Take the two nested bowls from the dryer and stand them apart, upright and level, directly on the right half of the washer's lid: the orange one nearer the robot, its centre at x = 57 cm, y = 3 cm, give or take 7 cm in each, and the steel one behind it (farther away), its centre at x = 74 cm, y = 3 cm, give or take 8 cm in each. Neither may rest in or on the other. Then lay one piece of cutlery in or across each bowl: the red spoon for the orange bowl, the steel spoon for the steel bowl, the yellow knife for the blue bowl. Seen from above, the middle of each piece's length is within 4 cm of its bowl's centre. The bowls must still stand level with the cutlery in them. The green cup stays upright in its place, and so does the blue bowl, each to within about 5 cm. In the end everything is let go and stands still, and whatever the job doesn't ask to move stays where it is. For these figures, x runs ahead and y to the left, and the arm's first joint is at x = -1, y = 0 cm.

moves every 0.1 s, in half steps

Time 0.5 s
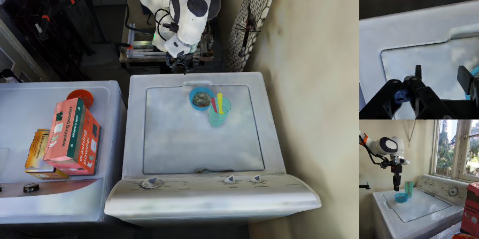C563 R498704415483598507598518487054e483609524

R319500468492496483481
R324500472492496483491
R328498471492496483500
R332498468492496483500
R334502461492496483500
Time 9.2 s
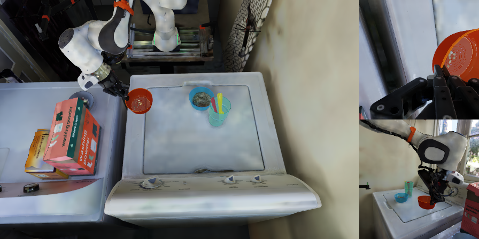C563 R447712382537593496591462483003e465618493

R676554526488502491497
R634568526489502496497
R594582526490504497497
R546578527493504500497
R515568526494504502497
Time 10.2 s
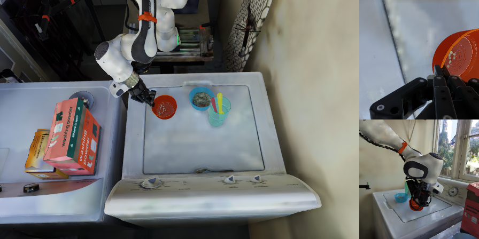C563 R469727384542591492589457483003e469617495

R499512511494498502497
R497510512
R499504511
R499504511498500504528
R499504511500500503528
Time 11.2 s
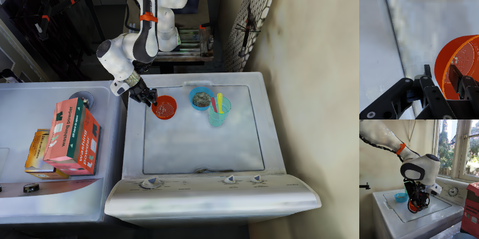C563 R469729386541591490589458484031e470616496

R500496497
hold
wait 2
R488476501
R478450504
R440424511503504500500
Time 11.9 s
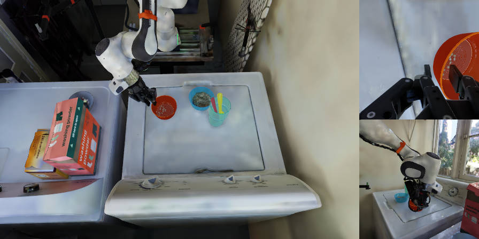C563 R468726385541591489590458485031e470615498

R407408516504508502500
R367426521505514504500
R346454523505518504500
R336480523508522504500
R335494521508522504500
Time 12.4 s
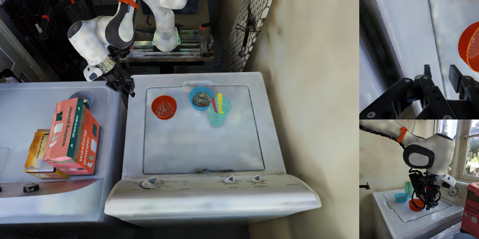C563 R442714390537592486589461476031e467614502

R335500516508522504500
R333502510508520504500
R331504507508520504500
R330506505510520503500
R327506505510520503500
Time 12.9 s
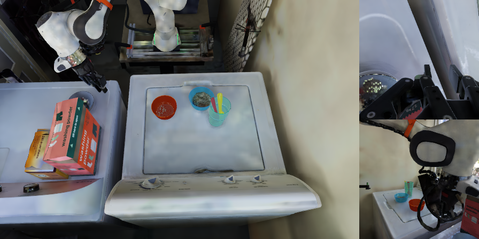C563 R412713394531594483585465462031e460617499

R327506505510520503500
R326506503508520504500
R326506503509520505500
R339506501508518504500
R353508500510518503500
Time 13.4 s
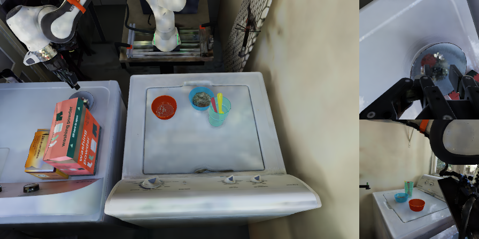C563 R381711397525595481581469450031e450623492

R400510494508512501500
R441512490507508500500
R473510488506504498500
R489508489505502496500
R492506493
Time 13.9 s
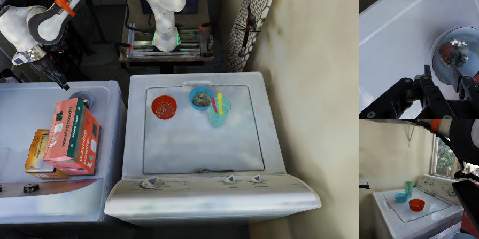C563 R372712397523596482579470447031e445627489

R494508495
R492508496
R493508498
R494504499
hold
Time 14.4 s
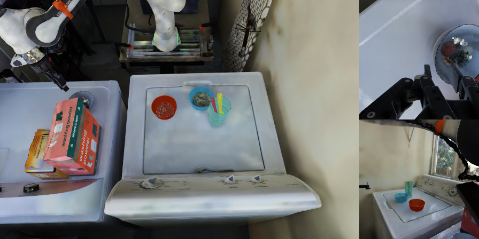C563 R371713397525595483578470445031e443629487

hold
R503496500
R503498500
R504498502
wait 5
R509520498
R514540495498500501500
R520560490
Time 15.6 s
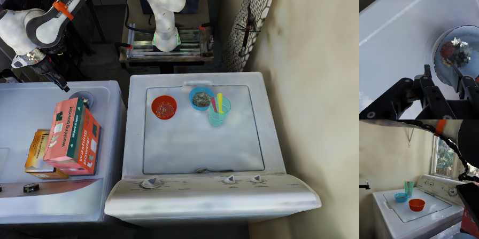C563 R372714396525595484578470446031e443630487

R519576485495500504500
R518578484495500504500
R515576483494500505500
R509554485495500504500
R503534488495500504500
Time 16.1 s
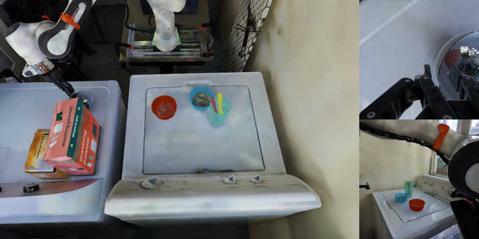C563 R376726395525596484578470445031e443630486

R499518488494500502469
R497510490492500503469
R497508490492500503472
R497508490492500503482
R500508493494498502493
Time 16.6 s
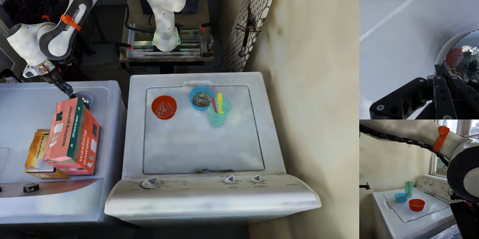C563 R375727394524595482578470445004e443631485

R502508496
R503508500
R502508503
R502488503
R502468503
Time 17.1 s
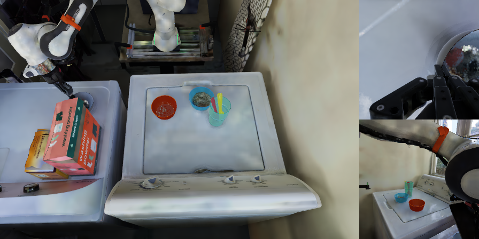C563 R375727393524595481579470447004e444630486

R505438504
R506406505
R513386507
R520380510
R516408511506502498496
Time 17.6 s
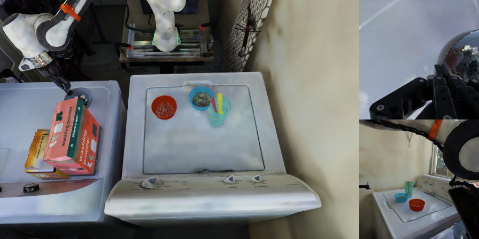C563 R377717392523595479580469448004e446627488

R509438511509502498496
R500464510509502498496
R497478510509502498496
R495480509509502498496
R495480509509502498496
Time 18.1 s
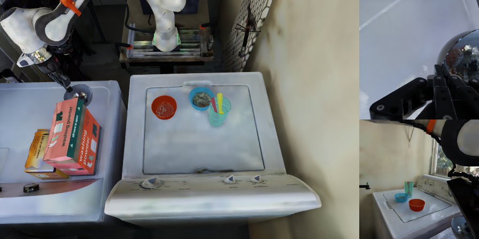C563 R379711393524595479579469448004e448625490

R494482505507502500496
R494486502
R494494499
R496500498
R496506498
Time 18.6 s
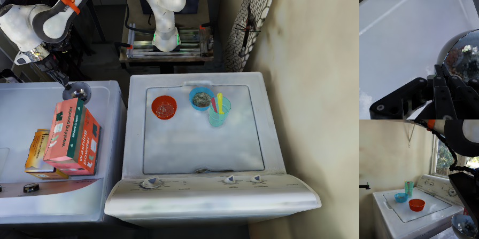C563 R378708394523595482579470446004e447626490

R496506498
R499504498
hold
hold
R502496499
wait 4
R530500500
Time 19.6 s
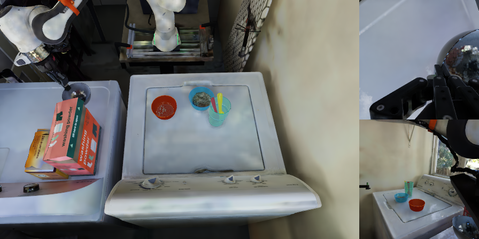C563 R378709393524595482579470446004e447626489

R559500498500502497496
R606500497
R646498499
R672498497502506499496
R680500495501506502496
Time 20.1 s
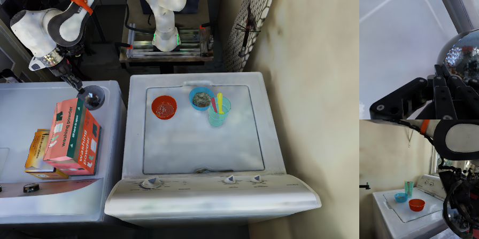C563 R397709389527595484578468446004e453622492

R679504486501508502496
R671510477501508502496
R662514464501508502496
R653518453501508502497
R645520439500508500497
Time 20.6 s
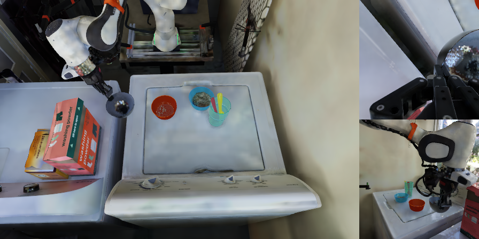C563 R429709380529594485576468444004e462618494

R637522429500508500497
R633524420500508500497
R630528413500508500497
R628528401500508500497
R626528395501508502497
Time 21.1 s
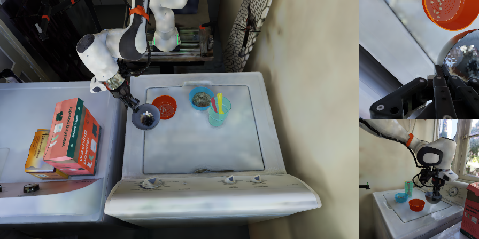C563 R455712368531594486574467442004e467620490

R624530392501508502497
R623532390501508502497
R590552410498506501497
R559574429498506501497
R522576453
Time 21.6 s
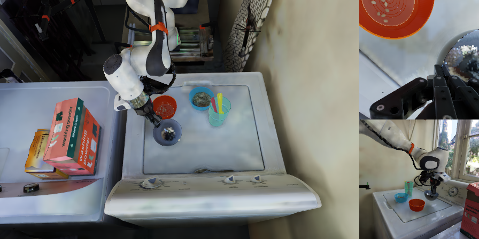C563 R477719353532594487572467439004e471627478

R501568469
R496542478
R498520484
R499508488
R500508490
R500508490
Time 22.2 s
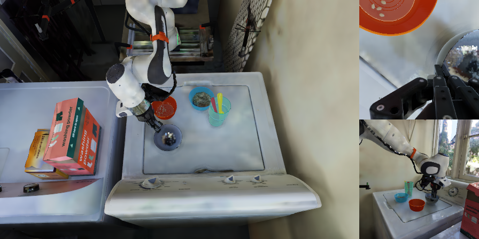C563 R477725351532594487572467439004e470630474

R500508490
R501508492
R501508494
R502508499500500503528
R500508500501500502528
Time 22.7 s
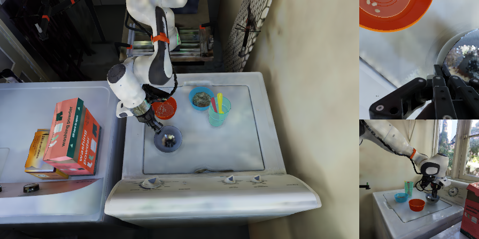C563 R478725349531594485572467439010e471631474

R500506503501500502526
R497504502501500502516
R497498502500500500506
R497496502
R498496501
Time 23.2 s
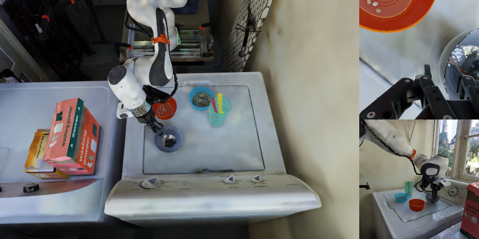C563 R477726349531594485572467438032e471631474

R500494503
R501494502
R501496502
R501496502
R501496502
R501496502
R500496503
R500496503
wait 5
R493476508
R486452511
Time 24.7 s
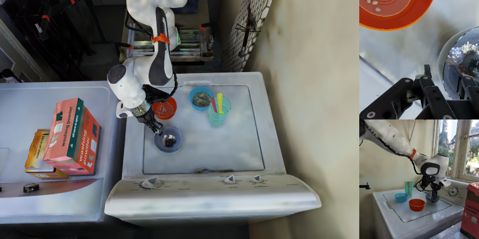C563 R477725349530594485572467438032e471631474

R502424496500506500500
R521404479498514501500
R563424447498524501500
R597454423497530502500
R621484404497534502500
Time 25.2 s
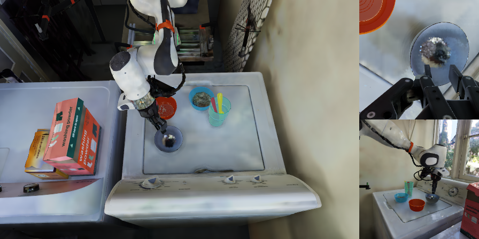C563 R484710344529593479564465432032e474629475

R629502388496538501500
R626516375491542502500
R620522367491544502500
R614544372490550503500
R609562376488556504500
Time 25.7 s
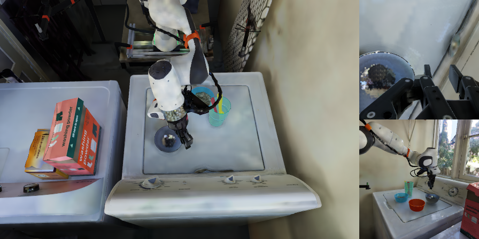C563 R506710329523593471547463420032e483638467

R591582395486556505500
R575594414486554505500
R546570439488538504500
R523542457491522505500
R504514469494510502500
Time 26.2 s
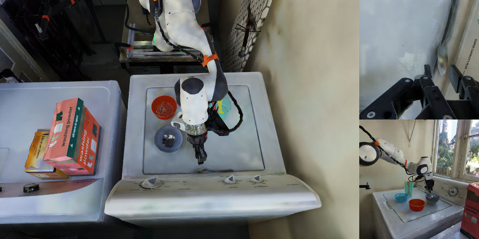C563 R520723318512591461524460412032e493650460

R496500475494506502500
R497498480496504501500
R503504485
R506508488
R505510491
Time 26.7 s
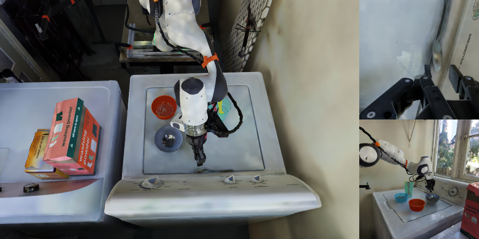C563 R519723315511591460522458412032e493652459

R505508494
R502502496
hold
hold
hold
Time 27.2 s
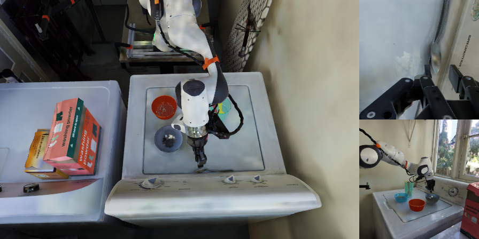C563 R520723314511591459522458412032e494653458

hold
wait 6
R502516496500500500495
R503530488500500500495
R504542482
R504548476
